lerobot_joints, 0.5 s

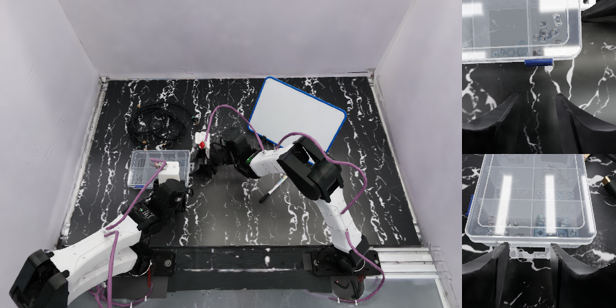R joints 45 129 72 37 -43 -13, 309 165 43, -1 97 -25, 100 1 -1, 42. L joints -40 47 17 -19 -29 -26, 202 219 40, 76 0 -65, -3 -100 -3, 38. Camera -182 29 957, 51 0 -86, 0 -100 -1
{"right_j1.pos": 45.3, "right_j2.pos": 128.9, "right_j3.pos": 71.8, "right_j4.pos": 37.2, "right_j5.pos": -43.2, "right_j6.pos": -12.5, "right_grip.pos": 47, "left_j1.pos": -40.0, "left_j2.pos": 47.1, "left_j3.pos": 16.8, "left_j4.pos": -18.5, "left_j5.pos": -29.2, "left_j6.pos": -26.5, "left_grip.pos": 43}

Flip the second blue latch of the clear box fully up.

{"right_j1.pos": 45.4, "right_j2.pos": 129.0, "right_j3.pos": 71.8, "right_j4.pos": 37.0, "right_j5.pos": -43.1, "right_j6.pos": -12.7, "right_grip.pos": 34, "left_j1.pos": -40.1, "left_j2.pos": 47.8, "left_j3.pos": 16.0, "left_j4.pos": -14.7, "left_j5.pos": -31.3, "left_j6.pos": -26.9, "left_grip.pos": 43}
